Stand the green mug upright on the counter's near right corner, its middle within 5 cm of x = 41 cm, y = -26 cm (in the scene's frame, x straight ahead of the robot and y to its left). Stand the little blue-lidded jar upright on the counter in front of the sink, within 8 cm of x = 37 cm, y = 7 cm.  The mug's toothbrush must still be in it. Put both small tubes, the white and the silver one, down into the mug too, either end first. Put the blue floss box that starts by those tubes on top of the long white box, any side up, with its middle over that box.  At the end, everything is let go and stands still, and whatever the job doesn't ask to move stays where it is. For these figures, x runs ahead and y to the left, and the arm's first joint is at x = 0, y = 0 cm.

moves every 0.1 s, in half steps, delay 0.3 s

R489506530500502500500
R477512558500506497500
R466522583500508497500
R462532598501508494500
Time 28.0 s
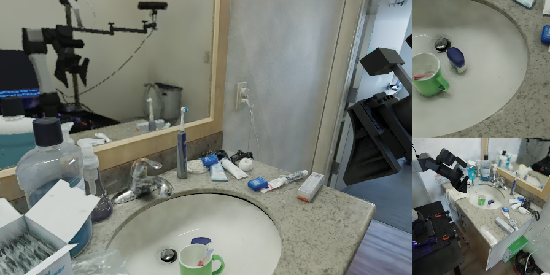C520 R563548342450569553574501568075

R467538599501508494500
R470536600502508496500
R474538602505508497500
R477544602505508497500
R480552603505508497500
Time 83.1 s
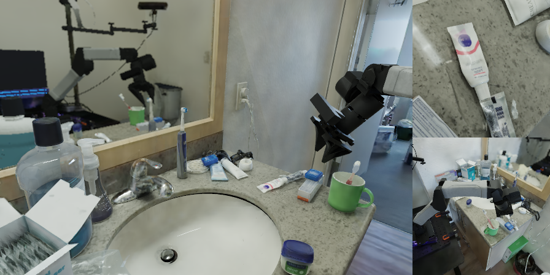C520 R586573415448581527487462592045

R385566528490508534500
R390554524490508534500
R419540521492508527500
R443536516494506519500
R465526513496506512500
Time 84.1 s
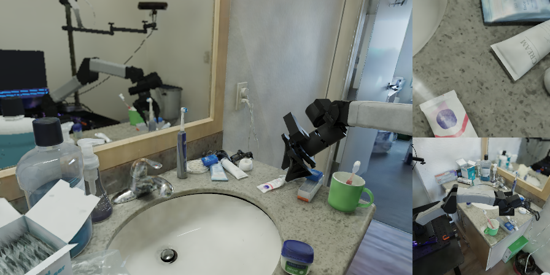C520 R564591421433570523503471596049

R486508500
R486504500
R486504500
R488504501
R491504501
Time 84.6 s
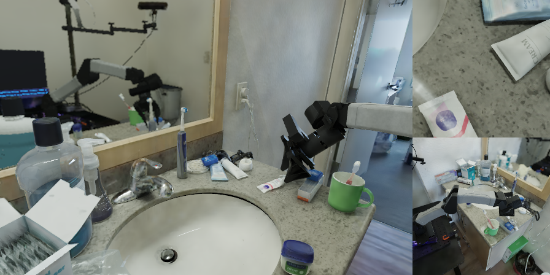C520 R564592421432570522503472596049

R496504501
hold
hold
hold
hold
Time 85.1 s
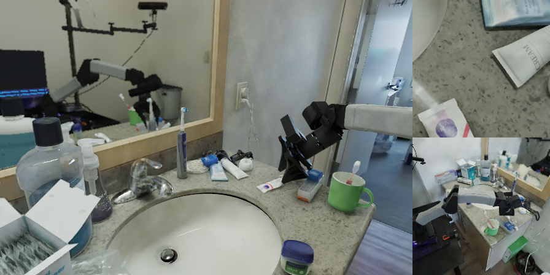C520 R562593421432570522503472596049

R496508498
R492514499497500500500
R490518497
R492524496493500497500
R497524495493500497500
R499518496493500497500
R503520490493500497500
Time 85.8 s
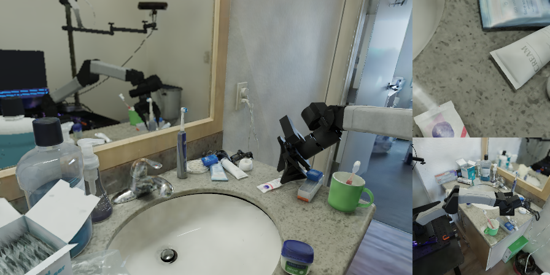C520 R561595421432570522503472596049

R503520490492500496500
R505518489492500496500
R505518489492500496500
R505514487492500496500
R505508487493500497500
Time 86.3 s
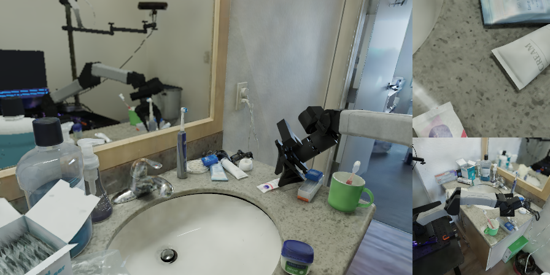C520 R560597422432570522503473596049

R505506489493500497500
R505506489493500497500
R505506489
R503506490
R503504493
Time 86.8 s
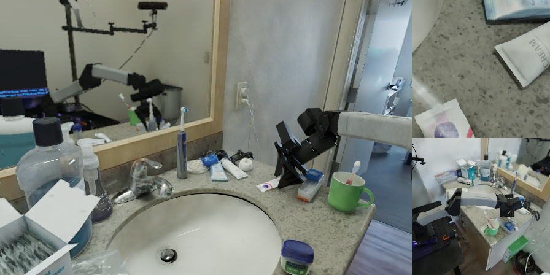C520 R561598422432570520503475597049

R504504495
R504504495
R504504495
R503504493
R504504495
R504504495
R503504493
R504504495
R504504495
R503504493499500498495
R503502493499500498495
R502502496499502498492
R502500503
R503500500500502497495
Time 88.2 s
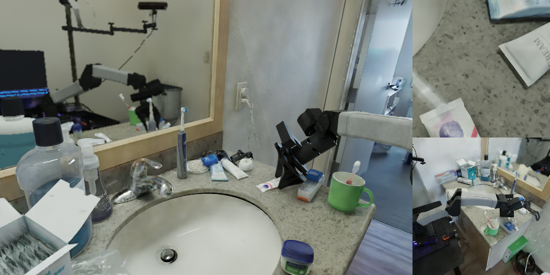C520 R561599420432571519502476597040

R503498508
R502500506503502498493
R502500506503502500495
R501498509504500499492
R500498507
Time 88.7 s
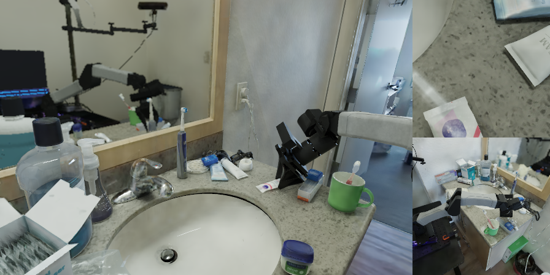C520 R561599419432571518502478598032

R500498507
R499498506
R499498506
R499498506
R498498504501500502495
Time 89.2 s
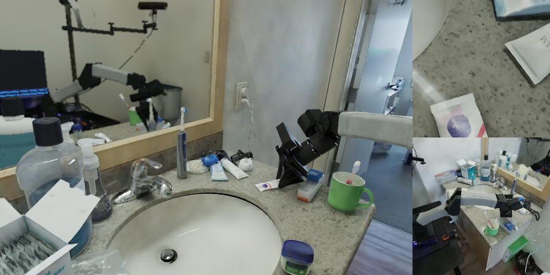C520 R561599420433571519503477597026

R498498504501500502505
R495500503
R497500502501500502505
R497500502
R497500502
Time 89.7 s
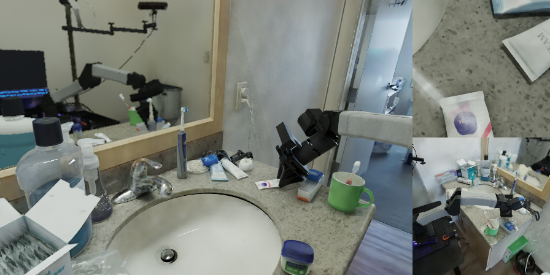C520 R561599420433572519503477597023

R497500502
R497500502
R497500502
hold
hold
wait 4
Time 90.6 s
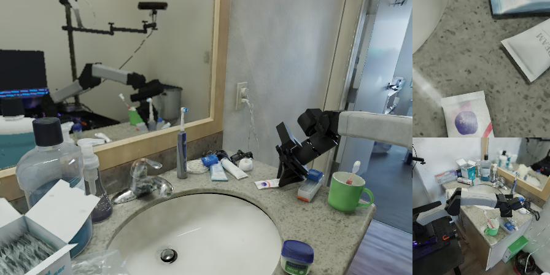C520 R561599421433572520503476597023

hold
hold
R493460515512498506500
R489420533526498509500
R490370531533500511500
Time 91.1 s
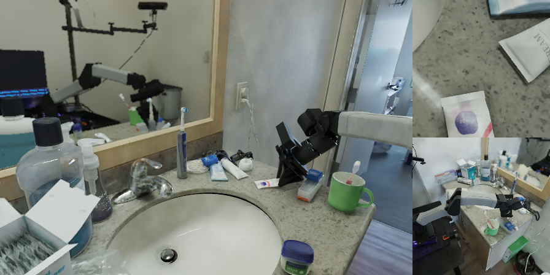C520 R561599421433572520503475597023

R494322526536502513500
R514310502518516519500
R534310486500530524500
R551344464476544529500
R566386451456554531500
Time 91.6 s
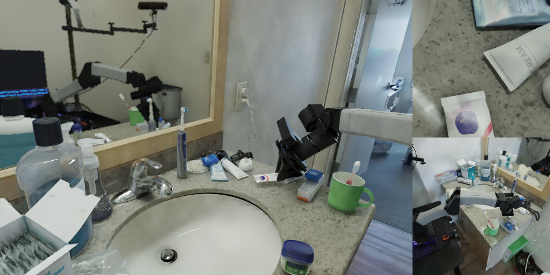C520 R560590423431568526506469595023

R574422438439560531500
R571436430430562533500
R560432418428562534500
R550420411429562535500
R544406410432562536500
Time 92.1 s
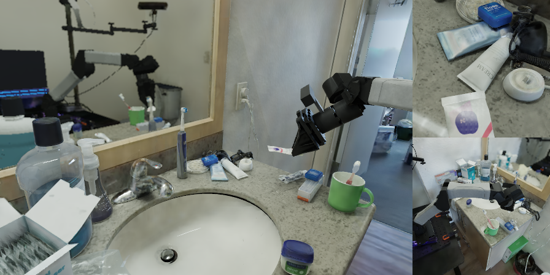C520 R571572418430563533539495592023

R539396413433564537500
R537398415433564537500
R536404413431564537500
R533408415429564535500
R529408416431564537500
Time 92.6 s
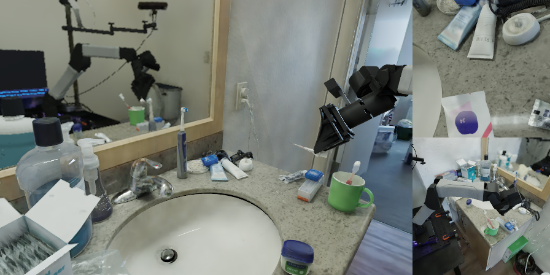C520 R580564405431565533567540562023

R527408417431564537500
R524406417431564537500
R522404423432564539500
R521406426432566539500
R520414434431564537500
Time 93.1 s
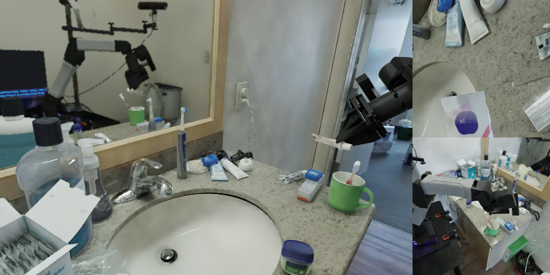C520 R587553393432565532571570508023

R518420443431564537500
R517430458431562537500
R516440464428562537500
R517448478425562536500
R518456487425560536500
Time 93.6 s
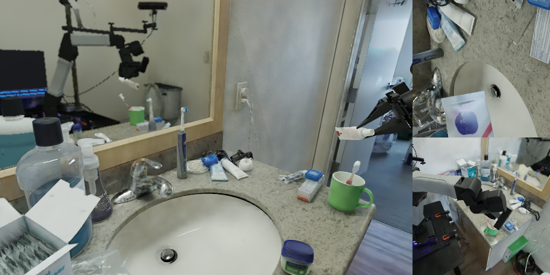C520 R592543385431565532544572446022

R520466501424560534500
R522476514424558534500
R527490528423558533500
R528502536420558532500
R530516535422556531500
